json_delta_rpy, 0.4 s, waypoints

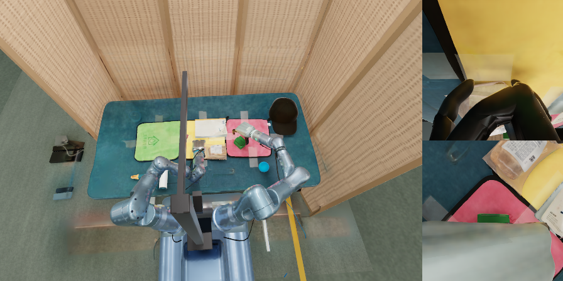R 489 -254 88, -18 21 -96, 76 65 0, 89, tips -17 80 132, -25 154 137, -35 86 99, -47 84 79, -64 80 72. L 443 -27 21, -2 -52 -85, 100 -5 0, 44, tips 30 92 115, 50 131 130, 46 83 83, 57 81 65, 70 83 52. Camera -168 -48 1265, 48 -2 -87, -5 -100 0

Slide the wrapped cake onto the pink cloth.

{"right": {"position": {"x": 0.0, "y": -0.1, "z": -0.1}, "rotation": {"roll": 0.0, "pitch": 0.0, "yaw": 0.1}, "grip": 0.90, "thumb": {"thumb_x": 0.0, "thumb_y": -0.2, "thumb_z": 0.1}, "index": {"index_x": 0.0, "index_y": 0.2, "index_z": 0.0}}, "left": {"position": {"x": -1.8, "y": -10.2, "z": -0.1}, "rotation": {"roll": -0.2, "pitch": 0.3, "yaw": 0.2}, "grip": 0.44, "thumb": {"thumb_x": 0.1, "thumb_y": -0.1, "thumb_z": 0.2}, "index": {"index_x": 0.0, "index_y": 0.1, "index_z": 0.0}}}
